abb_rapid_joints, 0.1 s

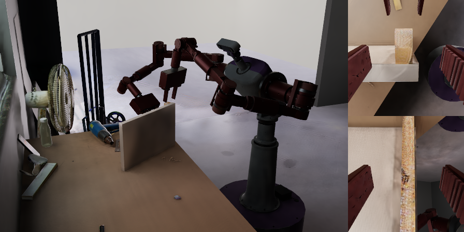R joints 43 58 -15 -65 151 78 85, 627 -171 128, -34 71 -62, -90 -43 -1, 58. L joints -54 110 -25 -58 -88 102 -15, 588 -100 266, 9 -19 -98, -90 -43 0, 61. Base. Camera 1375 1552 832, -41 -84 -34, -90 44 0
T_ROB_R: MoveAbsJ [43.2,57.8,-14.6,-64.9,151.0,78.5,84.7], vmax, fine, tool0;
T_ROB_R: g_MoveTo 57.9;
T_ROB_L: MoveAbsJ [-54.4,109.7,-25.2,-58.2,-87.8,102.5,-15.5], vmax, fine, tool0;
T_ROB_L: g_MoveTo 61.3;
Set_base [0.0,0.0,0.0];

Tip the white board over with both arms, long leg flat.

T_ROB_R: MoveAbsJ [43.2,57.7,-14.1,-65.0,150.7,78.5,84.9], vmax, fine, tool0;
T_ROB_R: g_MoveTo 58.6;
T_ROB_L: MoveAbsJ [-54.9,110.0,-24.1,-57.5,-88.6,101.4,-15.4], vmax, fine, tool0;
T_ROB_L: g_MoveTo 60.4;
